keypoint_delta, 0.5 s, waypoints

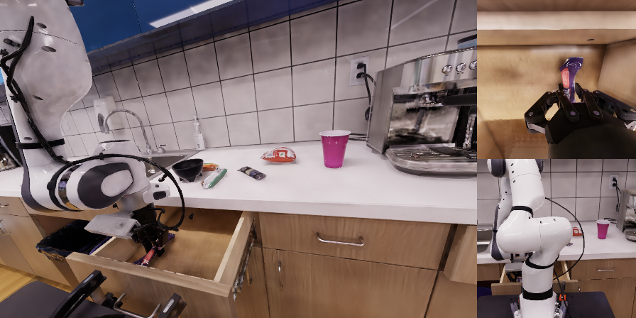R -311 383 402, 0 100 0, -96 0 28, 38. Camera 245, -4 30 95, 99 13 0

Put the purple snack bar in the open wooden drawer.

R500486499513499495488499503
